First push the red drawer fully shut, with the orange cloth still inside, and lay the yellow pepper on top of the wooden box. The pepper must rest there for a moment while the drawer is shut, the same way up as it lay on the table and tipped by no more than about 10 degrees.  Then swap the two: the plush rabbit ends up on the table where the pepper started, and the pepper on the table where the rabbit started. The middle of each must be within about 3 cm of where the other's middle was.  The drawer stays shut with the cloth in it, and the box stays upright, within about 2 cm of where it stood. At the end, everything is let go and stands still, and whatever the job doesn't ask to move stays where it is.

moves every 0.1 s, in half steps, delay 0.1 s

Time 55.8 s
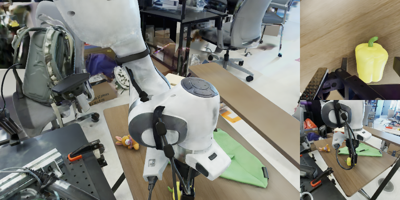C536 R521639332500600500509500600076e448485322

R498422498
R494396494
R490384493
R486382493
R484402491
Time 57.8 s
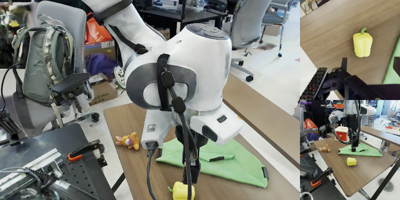C536 R520613332500600500510500600076e433471315

hold
hold
hold
hold
hold
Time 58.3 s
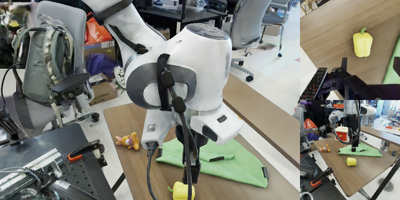C536 R520613332500600500510500600076e433471315

hold
hold
hold
hold
hold
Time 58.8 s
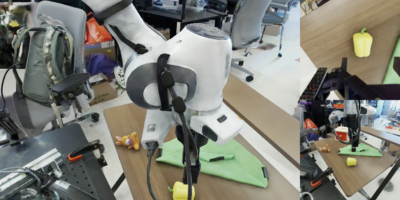C536 R520613332500600500510500600076e433471315

done
